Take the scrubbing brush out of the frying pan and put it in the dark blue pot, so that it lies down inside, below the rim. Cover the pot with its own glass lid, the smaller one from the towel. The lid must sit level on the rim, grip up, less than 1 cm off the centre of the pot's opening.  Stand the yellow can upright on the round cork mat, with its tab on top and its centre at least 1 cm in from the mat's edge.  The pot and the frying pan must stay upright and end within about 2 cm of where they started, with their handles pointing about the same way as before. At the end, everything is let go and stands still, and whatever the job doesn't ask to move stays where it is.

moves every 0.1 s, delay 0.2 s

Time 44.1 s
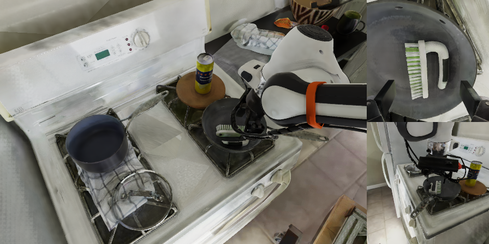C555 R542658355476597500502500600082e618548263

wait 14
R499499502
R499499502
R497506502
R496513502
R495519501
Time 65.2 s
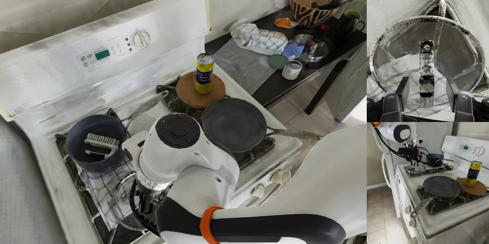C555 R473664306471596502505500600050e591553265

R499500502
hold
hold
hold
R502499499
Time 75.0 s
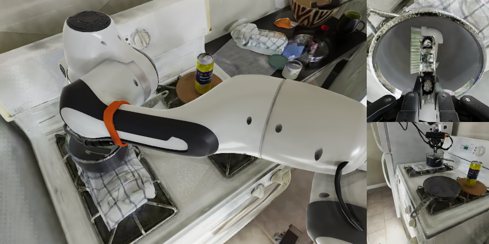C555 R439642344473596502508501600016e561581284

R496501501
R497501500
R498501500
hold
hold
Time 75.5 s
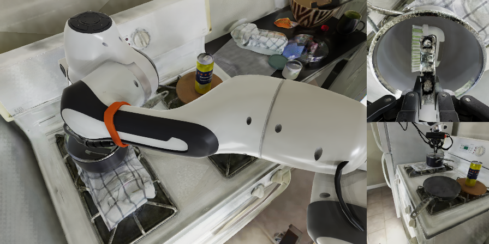C555 R438642344472596503509500600016e561581284

hold
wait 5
R500500499500499500519
R500500499500499500519
R500500499499500500519
R501501500499500500511
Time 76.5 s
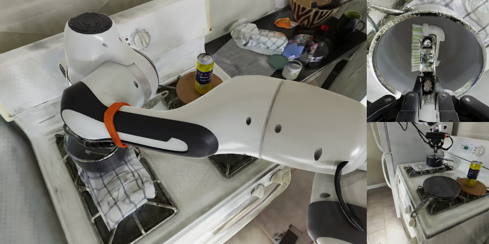C555 R438642344471596503508500600020e561581284

R502502501
R502502502
R502502502
R502502502
R502502502
hold
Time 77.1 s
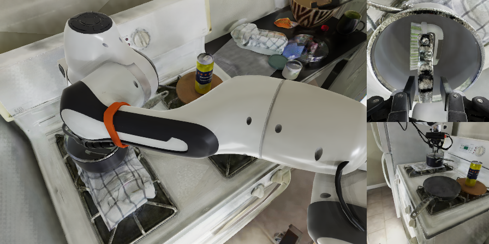C555 R437642344471596502508500600036e562581284

hold
hold
R503489499
R506479498
R516461498
R526446498
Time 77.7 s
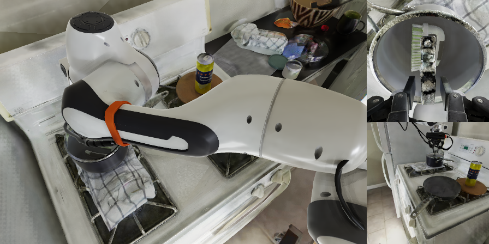C555 R438642345471596502508500600036e562580284

R543443504
R557447510
R557464511
R550480508
R538492504
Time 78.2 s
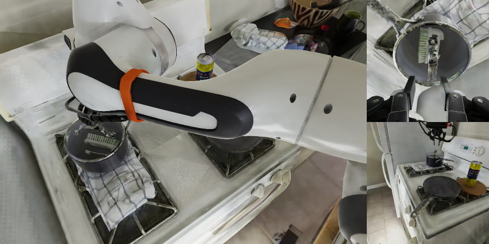C555 R447624347469595503508500600036e569572282

R528499501
R521500500
R517499501
R514497502
R512496503
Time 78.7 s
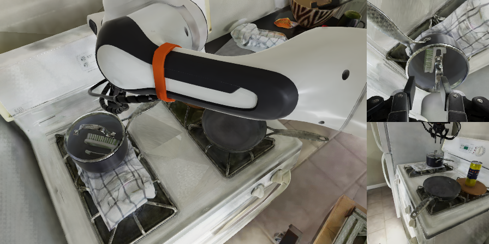C555 R460620349471596501508501600036e578565280

R512495503
R511495504
R509496503
R506497502
R503498501
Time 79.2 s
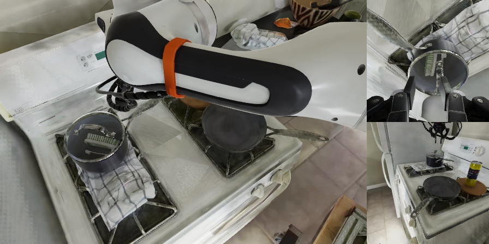C555 R464619350471596501507501600036e580563280

R502498501
R501498502
R500498502
R500498502
hold
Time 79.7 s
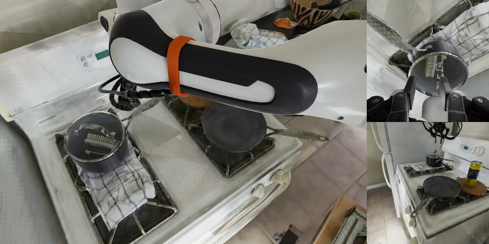C555 R465619350471596501508501600036e581562279

hold
hold
hold
hold
hold
hold
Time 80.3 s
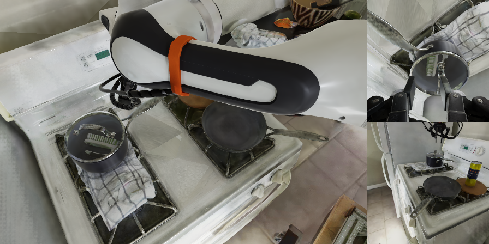C555 R465618351471596502508501600036e581562279

hold
hold
hold
hold
hold
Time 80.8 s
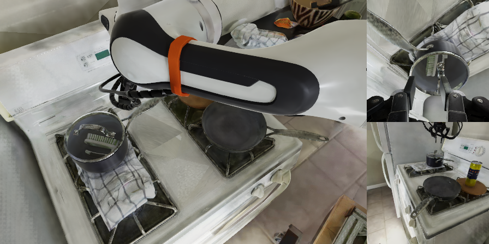C555 R465618351471596502508501600036e581562279

hold
hold
hold
hold
hold
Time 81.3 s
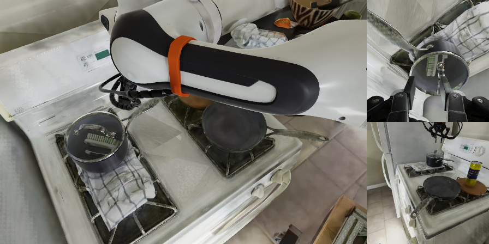C555 R465618351471596502508501600036e581562279

hold
hold
hold
hold
hold
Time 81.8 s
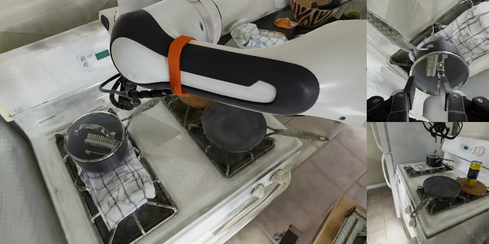C555 R465618351471596502508501600036e581562279

done
